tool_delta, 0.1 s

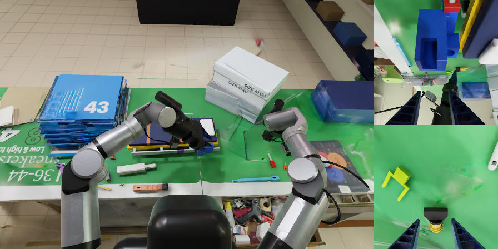R 464 881 579, 32 92 24, -90 37 -24, 41. L 127 756 466, 68 73 5, -8 1 100, 36. Camera 922, 3 81 59, 100 -4 0

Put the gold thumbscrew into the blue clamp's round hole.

R499499505500500500501 L500500500500500500499
